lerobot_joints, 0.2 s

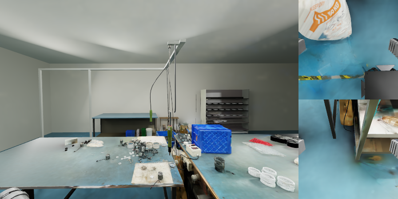R joints 65 -69 -69 -138 27 65 2, 398 -405 113, 78 -2 -63, -1 -100 1, 92. L joints -110 -84 107 -134 -10 132 -23, 486 393 132, 32 -2 -95, -2 -100 1, 92. Torso joints 649. Base. Head 0 2. Camera 110 2 707, 100 -1 -3, -1 -100 -1
{"right_j1.pos": 65.1, "right_j2.pos": -69.4, "right_j3.pos": -68.7, "right_j4.pos": -138.0, "right_j5.pos": 27.3, "right_j6.pos": 65.4, "right_j7.pos": 2.5, "right_grip.pos": 100, "left_j1.pos": -110.2, "left_j2.pos": -83.9, "left_j3.pos": 107.5, "left_j4.pos": -133.7, "left_j5.pos": -9.7, "left_j6.pos": 132.4, "left_j7.pos": -23.3, "left_grip.pos": 100, "t1.pos": 649.1, "forward.pos": 0.0, "left.pos": 0.0, "turn_left.pos": 0.0, "pan.pos": 0.0, "tilt.pos": 2.3}

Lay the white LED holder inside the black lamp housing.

{"right_j1.pos": 65.1, "right_j2.pos": -69.4, "right_j3.pos": -68.7, "right_j4.pos": -138.0, "right_j5.pos": 27.3, "right_j6.pos": 65.4, "right_j7.pos": 2.5, "right_grip.pos": 100, "left_j1.pos": -110.2, "left_j2.pos": -83.9, "left_j3.pos": 107.5, "left_j4.pos": -133.7, "left_j5.pos": -9.7, "left_j6.pos": 132.4, "left_j7.pos": -23.3, "left_grip.pos": 100, "t1.pos": 649.0, "forward.pos": 9.4, "left.pos": 3.0, "turn_left.pos": -0.8, "pan.pos": 0.0, "tilt.pos": 2.3}
